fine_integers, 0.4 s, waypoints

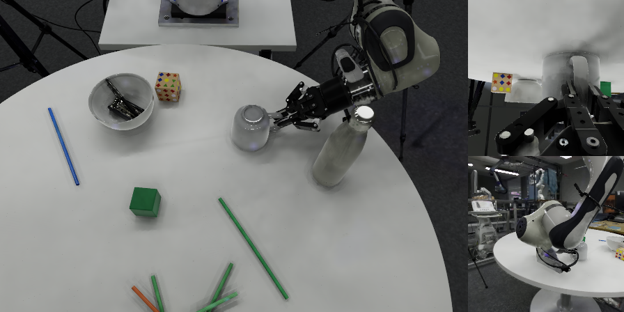R 471 212 57, 13 -86 -49, 98 17 -3, 16. Camera 904 100 688, -47 1 -88, 0 100 1
47136,21225,5707,14051,17062,-8584,1617

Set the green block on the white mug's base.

46948,21235,5438,14070,17075,-8595,3848
